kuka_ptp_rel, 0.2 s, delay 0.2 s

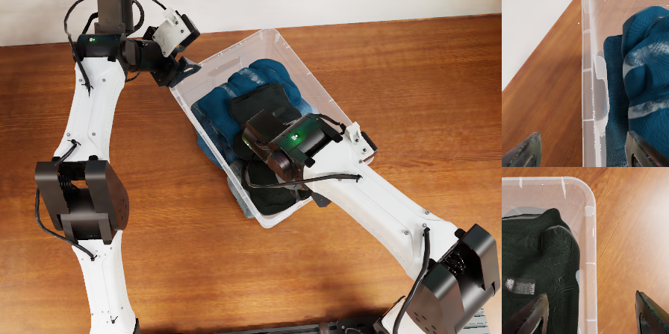R joints 36 98 86 -84 33 100, 283 -154 187, 24 -49 -84, -88 -47 3, 54. L joints -5 135 130 -50 38 47, 568 106 172, 38 -65 -66, -88 -47 -4, 56. Camera 39 20 903, 35 -3 -94, -8 -100 0

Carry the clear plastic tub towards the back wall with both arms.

R: PTP_REL {A1 0.01, A2 0.22, A3 -2.84, A4 3.17, A5 0.00, A6 0.05}
R: GRIP(55.2)
L: PTP_REL {A1 -1.11, A2 1.75, A3 0.31, A4 2.32, A5 -0.85, A6 -1.30}
L: GRIP(55.3)
